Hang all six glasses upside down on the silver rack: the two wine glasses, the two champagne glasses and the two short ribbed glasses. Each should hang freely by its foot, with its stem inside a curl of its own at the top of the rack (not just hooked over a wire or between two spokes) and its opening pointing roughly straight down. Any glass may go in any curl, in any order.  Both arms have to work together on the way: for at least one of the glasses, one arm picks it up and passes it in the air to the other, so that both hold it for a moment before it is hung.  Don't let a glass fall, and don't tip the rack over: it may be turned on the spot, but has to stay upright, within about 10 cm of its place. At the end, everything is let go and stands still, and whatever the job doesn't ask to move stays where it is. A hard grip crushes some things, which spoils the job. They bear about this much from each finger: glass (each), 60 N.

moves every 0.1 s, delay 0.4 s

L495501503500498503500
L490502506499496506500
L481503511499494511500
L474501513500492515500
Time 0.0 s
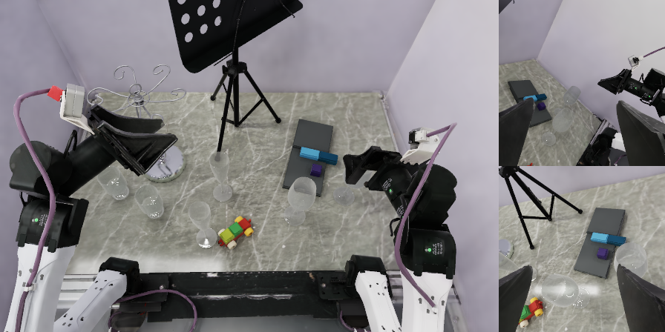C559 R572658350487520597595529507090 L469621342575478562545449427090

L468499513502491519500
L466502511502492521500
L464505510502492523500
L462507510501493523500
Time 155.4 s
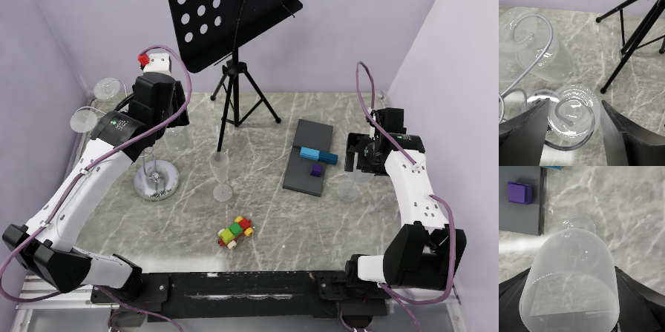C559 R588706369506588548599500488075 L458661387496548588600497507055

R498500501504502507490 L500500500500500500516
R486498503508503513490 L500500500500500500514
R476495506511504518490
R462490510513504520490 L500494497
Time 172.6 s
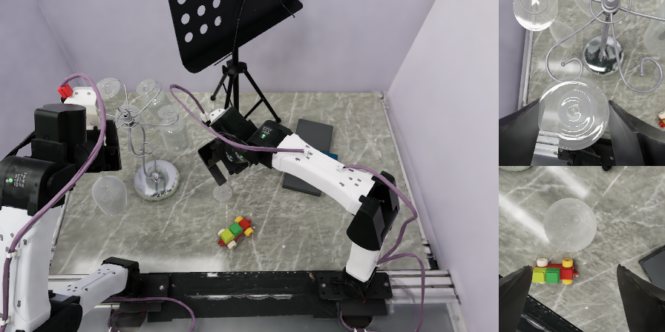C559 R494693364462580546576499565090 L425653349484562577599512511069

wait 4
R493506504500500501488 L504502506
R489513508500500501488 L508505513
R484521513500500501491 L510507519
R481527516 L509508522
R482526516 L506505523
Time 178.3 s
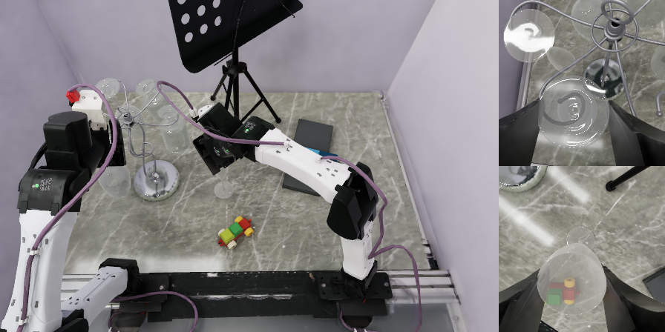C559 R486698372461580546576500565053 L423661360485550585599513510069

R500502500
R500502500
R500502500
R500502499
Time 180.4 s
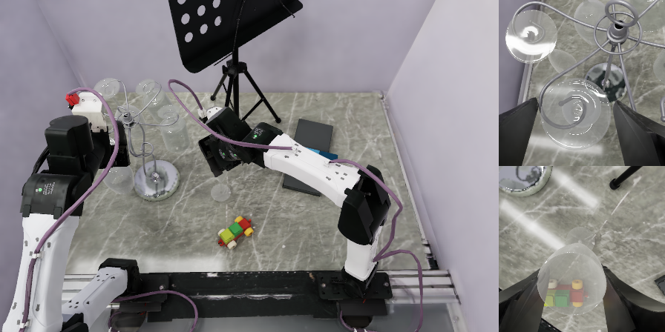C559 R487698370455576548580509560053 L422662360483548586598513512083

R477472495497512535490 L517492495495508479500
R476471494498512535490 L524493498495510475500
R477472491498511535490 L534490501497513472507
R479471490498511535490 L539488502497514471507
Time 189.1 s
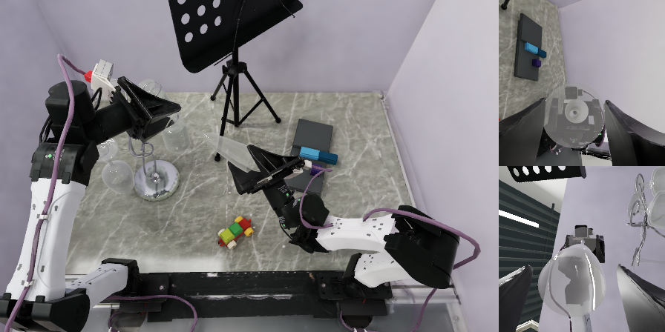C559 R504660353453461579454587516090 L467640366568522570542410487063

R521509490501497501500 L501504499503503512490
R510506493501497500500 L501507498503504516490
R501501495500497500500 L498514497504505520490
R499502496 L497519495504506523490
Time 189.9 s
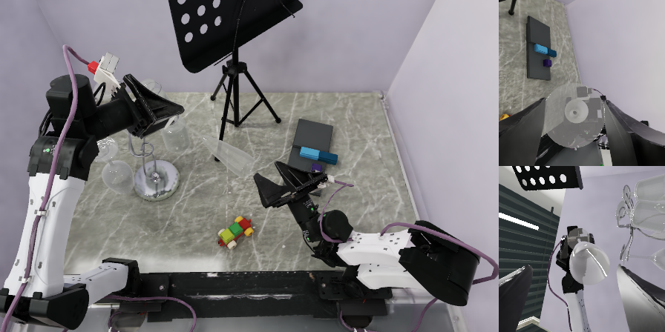C559 R519668349455461580454588516090 L468639365569526568553419476063

R498505500 L491524493507507526490
R498505501 L490523492508507526490
R498504501 L489521493509507525490
R499503501 L488520494509507525490
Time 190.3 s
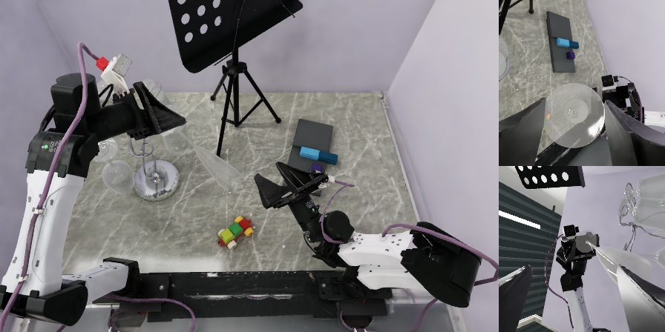C559 R519668348454461580453587516090 L468644363568534565567435464063

L487518494510507525490
L488516494509507524490
L489512495507505519490
L489509496506504517490
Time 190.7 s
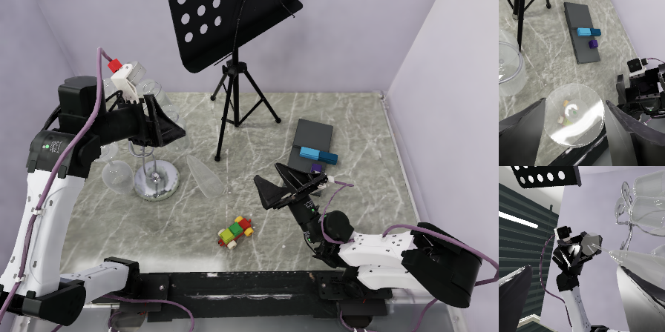C559 R519669348453462580455588515090 L466649361565542563575455452063

L489508497506504517490
L489506499505503514490
L489505502503502512490
L489505503501501509490
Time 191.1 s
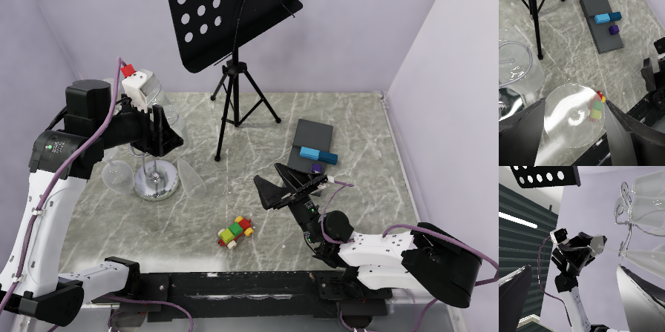C559 R518669348453462580455588515090 L465652361562548562578474443063

L491505502500500506490
L493506501498499504490
L493505499498498503490
L494505499497498502490
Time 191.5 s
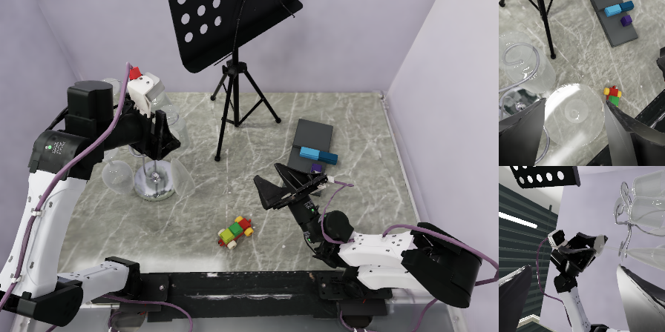C559 R518669348453462580455588515090 L463653361560551562577487437063

R501498500 L494505499497498502490
R501498500 L494505499497498502490
R501498500 L495504499497498502490
R501498499 L496503499498498501490
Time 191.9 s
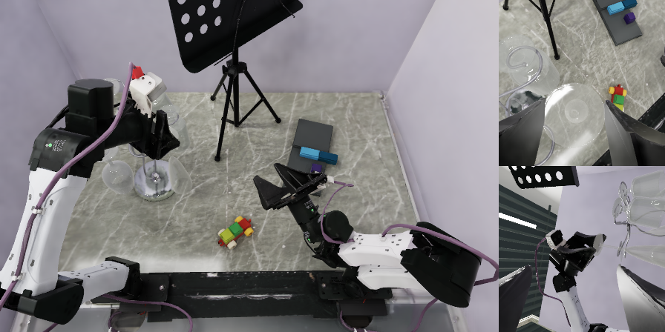C559 R518669348453463580455588515090 L463653362559551562576490436063

R501498499 L498501500
hold
hold
R501498500
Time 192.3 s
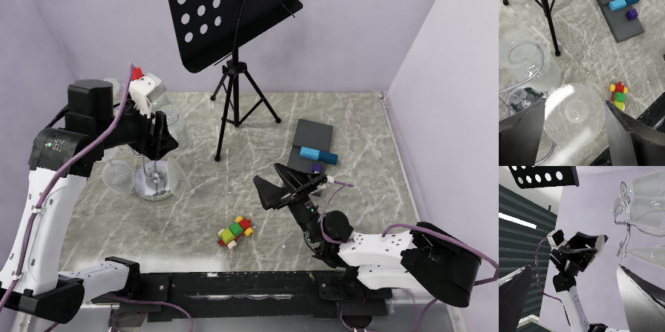C559 R518669348453463580455588515090 L462654361558553562577490436063

hold
hold
hold
hold
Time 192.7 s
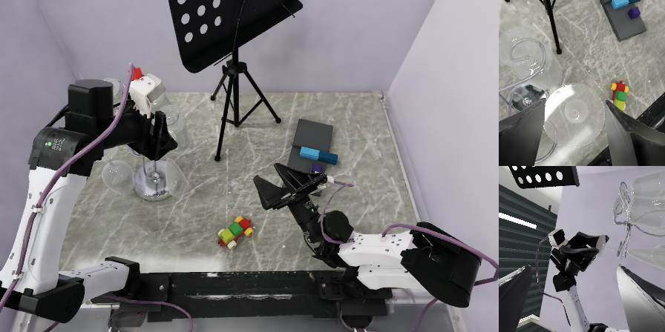C559 R518669348453463580455588515090 L461655361557554562577490437063

hold
L496501506
L492502512
L489503518
L490504521
L492503521501504500490
L492499518502505500490
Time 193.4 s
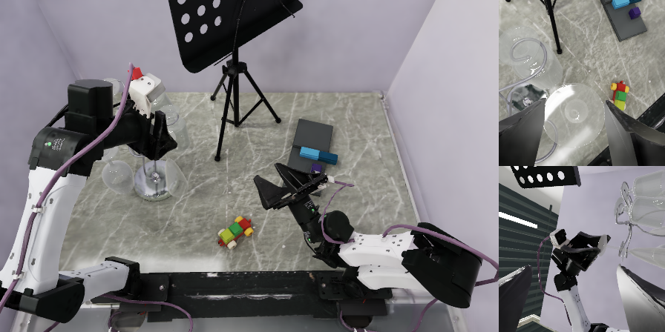C559 R519669348453462580455588515090 L460655362556554563578490438063

L492496515503506500490
L491495512503506499490
L491497507503506499490
L491499504502505499490
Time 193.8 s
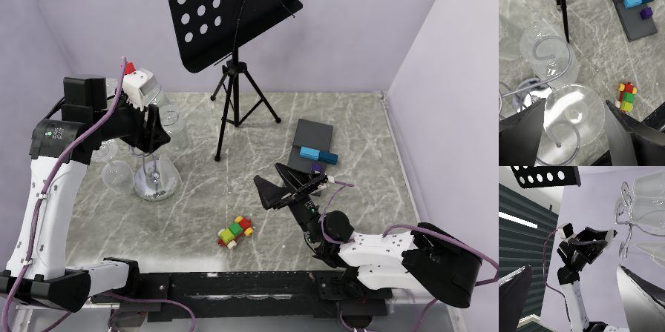C559 R519669348453462580455588515090 L455657368554556563580489442063

L492500500501506499490
L492500498500506499490
L491501495499506499490
L492501493499505499490
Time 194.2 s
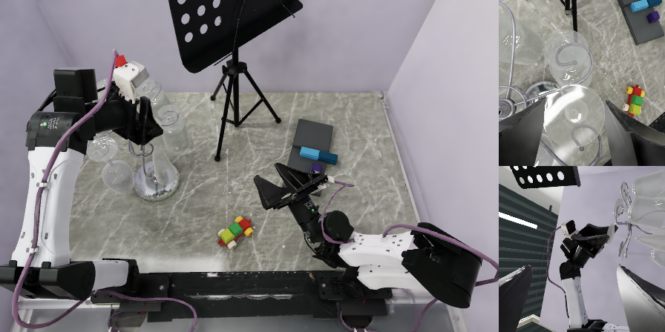C559 R519669348453462580455588515090 L451656372554555564580490441063

L493501490499505499490
L495501488500505499490
L497500484500506499490
L498498481500505499490
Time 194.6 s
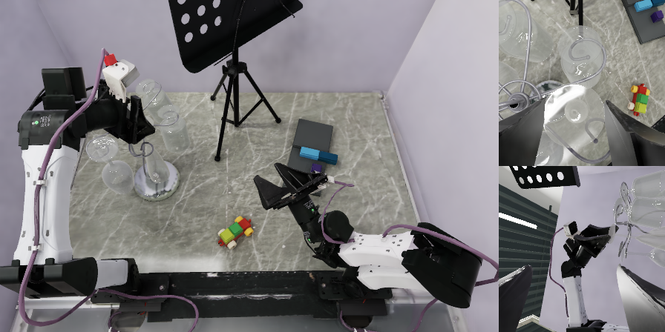C559 R519669348453463580455588515090 L446656372554554565580491441063

L501498477500505499490
L502497475500505498490
L504498476500505498490
L505500477499505498490
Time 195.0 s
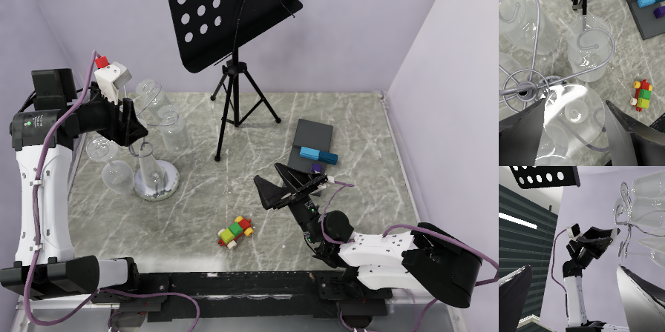C559 R519669348453463580455588515090 L442657371554555564580491441063

L508502479499505498490
L509504480498505498490
L510505482498504498490
L512507483497504498490
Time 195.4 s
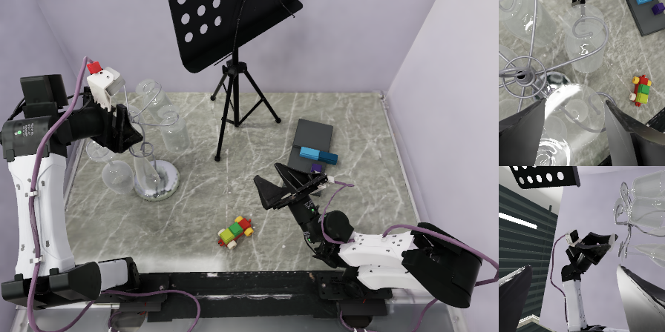C559 R519669348453463580455588515090 L441655366554554565580492441063

L515508486496504498490
L516509488495503498490
L517509492495502498490
L515510495495500498490
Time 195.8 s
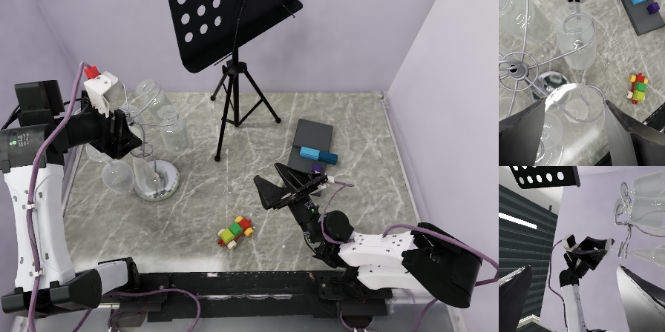C559 R519669348453463580455588515090 L442653362555552566579494439063

L514509499496499499490
L513507502497499500490
L512506506498499502490
L511506507499499503490
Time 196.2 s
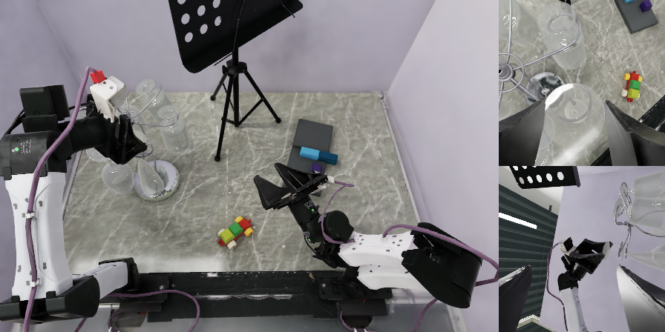C559 R519669348453463580455588515090 L446653359557552564577493437063

L509508509499499504490
L508509510498499505490
L507512511498500505490
L505513512498500505490
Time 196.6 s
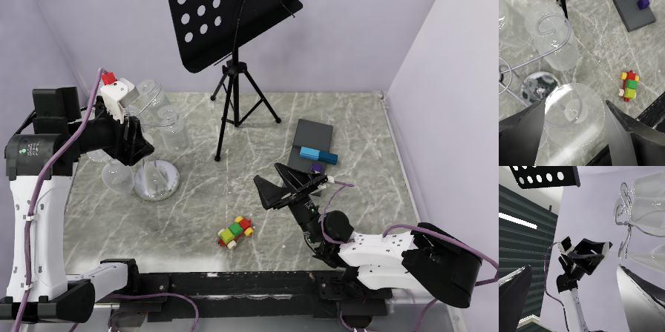C559 R519669348453463580455588515090 L450654358556554563577494437063

L502512512500499504490
L500513513500499504490
L499515512500500504490
L499516510
